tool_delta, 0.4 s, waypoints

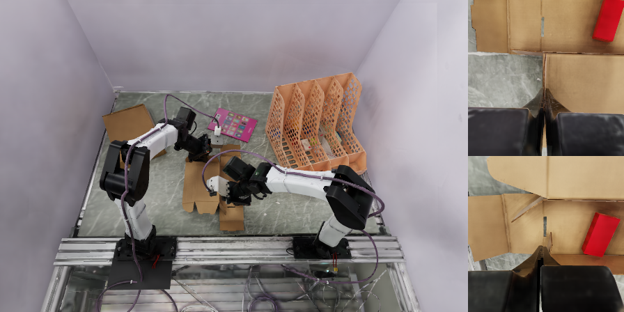R 41 893 342, -44 90 -3, -4 1 100, 0. L -72 868 512, 68 74 1, 3 -1 -100, 1. Camera 943, 3 85 52, 100 -4 0

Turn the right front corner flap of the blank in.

R505508495499501500500 L500500500500500500499
